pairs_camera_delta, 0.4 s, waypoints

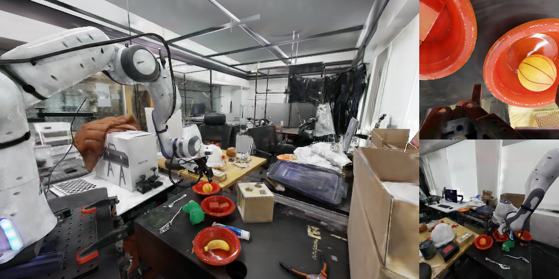R -21 232 970, 23 89 40, -64 -17 75, 78. Camera 558, 0 -98 -20

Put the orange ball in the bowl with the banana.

position x=-2 y=+9 z=+43 rotation rx=+0.1 ry=-7.1 rz=-1.5 grip=+1
